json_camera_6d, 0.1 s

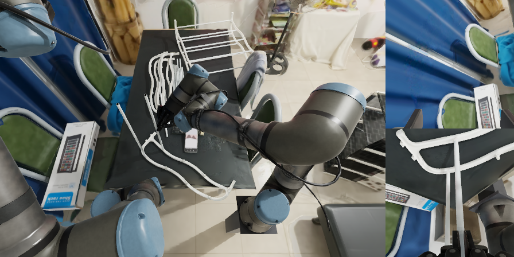R -154 -3 865, -57 72 40, 58 70 -43, 9. L -404 -279 438, -53 -13 84, 78 31 54, 88. Camera 972, 0 -52 -86
{"right": {"position": [-0.154, -0.003, 0.865], "rotation": [0.581, 0.015, 0.814, 0.579, 0.695, -0.426], "gripper": 0.009}, "left": {"position": [-0.404, -0.279, 0.438], "rotation": [0.327, -0.943, 0.063, 0.783, 0.308, 0.540], "gripper": 0.088}}

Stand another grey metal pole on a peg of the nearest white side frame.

{"right": {"position": [-0.153, -0.001, 0.869], "rotation": [0.582, 0.017, 0.813, 0.579, 0.694, -0.429], "gripper": 0.000}, "left": {"position": [-0.404, -0.279, 0.438], "rotation": [0.326, -0.943, 0.061, 0.784, 0.306, 0.540], "gripper": 0.088}}
